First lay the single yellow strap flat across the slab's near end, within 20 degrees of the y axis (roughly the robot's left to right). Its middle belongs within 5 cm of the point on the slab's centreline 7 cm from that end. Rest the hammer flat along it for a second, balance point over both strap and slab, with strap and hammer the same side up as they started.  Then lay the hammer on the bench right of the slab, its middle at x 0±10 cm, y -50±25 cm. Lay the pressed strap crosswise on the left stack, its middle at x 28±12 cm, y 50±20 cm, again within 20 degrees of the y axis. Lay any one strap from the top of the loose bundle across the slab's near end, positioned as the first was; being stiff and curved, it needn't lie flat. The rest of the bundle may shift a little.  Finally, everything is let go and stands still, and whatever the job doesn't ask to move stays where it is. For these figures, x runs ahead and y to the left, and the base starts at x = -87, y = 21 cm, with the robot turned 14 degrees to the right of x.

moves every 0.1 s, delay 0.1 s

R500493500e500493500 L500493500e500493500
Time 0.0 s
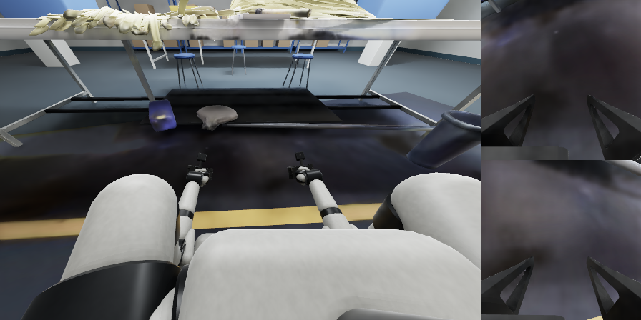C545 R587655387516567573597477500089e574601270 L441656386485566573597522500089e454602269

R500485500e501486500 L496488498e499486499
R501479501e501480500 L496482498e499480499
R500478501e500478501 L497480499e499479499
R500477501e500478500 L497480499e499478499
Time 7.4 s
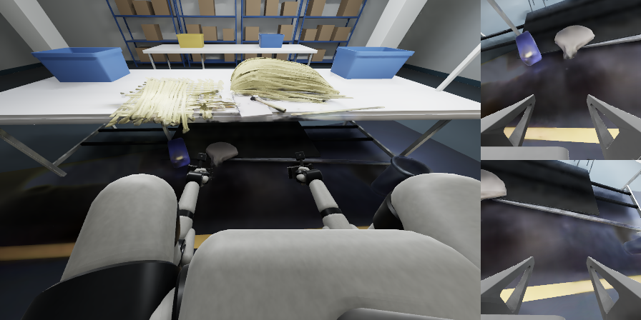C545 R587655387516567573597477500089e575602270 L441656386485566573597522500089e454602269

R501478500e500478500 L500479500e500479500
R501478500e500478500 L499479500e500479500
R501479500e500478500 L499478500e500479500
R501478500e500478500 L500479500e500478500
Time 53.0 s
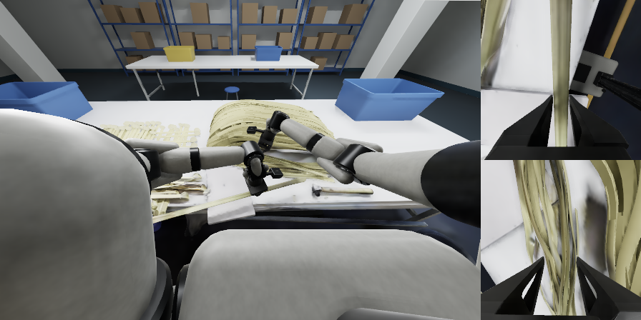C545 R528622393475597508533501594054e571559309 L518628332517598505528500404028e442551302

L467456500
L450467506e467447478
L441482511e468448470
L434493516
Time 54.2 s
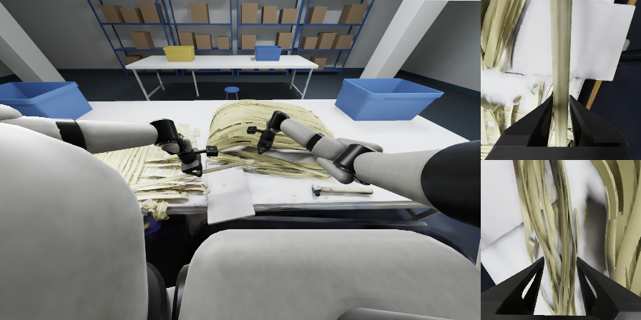C545 R528622393475597508533501594054e571559309 L453613346517598506527501404028e418518274

L438505511
L439512508
L440516507e494517502
L441520506e494522506
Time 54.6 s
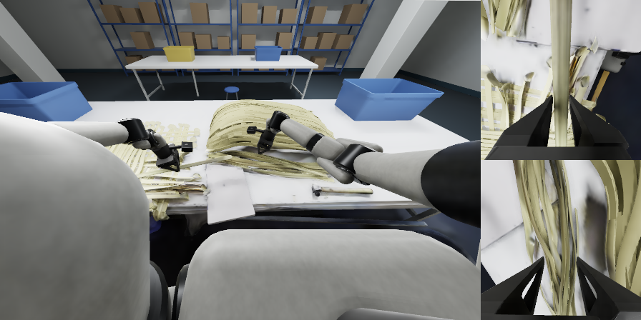C545 R528622393475597508533501594054e571559309 L428614354517598507528502404028e416520272

L442526502497500500490
L443531499496499500490
L450531502496500499490
L465528504498501499490
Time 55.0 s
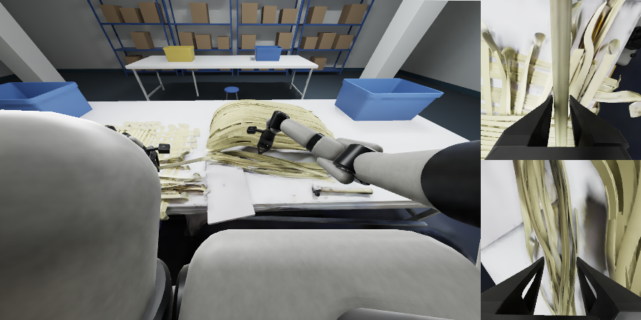C545 R528622393475597508533501594054e571559309 L401621358515599508530503405028e415529276

L476528501497501499490
L490530498497502498490
L498531497497502498490
L502529495497502499490
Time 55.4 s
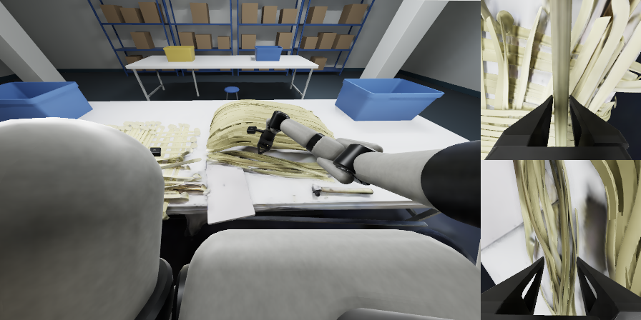C545 R528622393475597508533501594054e571559309 L389630361515598508531503405028e418540284

L506528495497502499490
L505518496
L504510496
R503504507500497500463 L502504496499501500523
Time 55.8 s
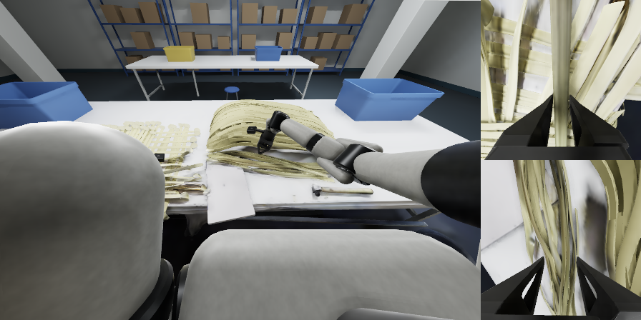C545 R528622393475597508533501594054e570558309 L390637360516598506530501405028e420545286

R506509514500494500463 L502503496499501500523
R506514514499494500477 L501492497499501500520
R500514510499495500500 L501481498
R496514504500497500500 L500464494
